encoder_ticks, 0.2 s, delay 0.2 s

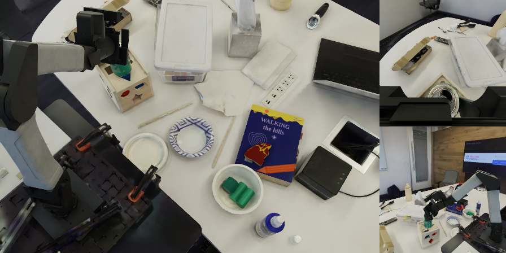R joints 29 106 58 10 0 0, 406 226 212, 68 38 -62, 49 -87 0, 63. Camera 86 -343 932, 34 29 -89, 65 -76 0
2377,3251,2704,2159,2044,2048,63

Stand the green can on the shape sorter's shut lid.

2379,3252,2704,2159,2047,2048,74
